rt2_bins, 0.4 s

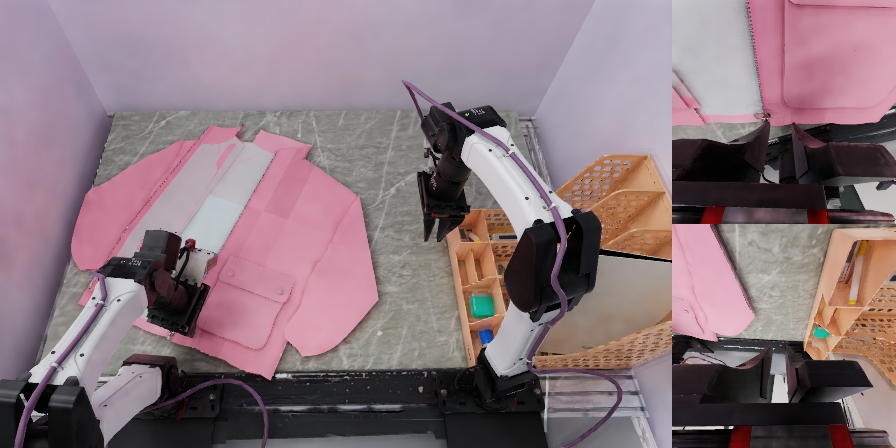R 267 -201 168, -4 8 -100, -1 -100 -8, 21. L 127 284 47, 16 -11 -98, -35 -94 5, 35. Camera -177 8 937, 52 -3 -86, -2 -100 2

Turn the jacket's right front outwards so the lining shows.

0 148 96 126 103 128 129 195 128 128 128 128 128 128 155
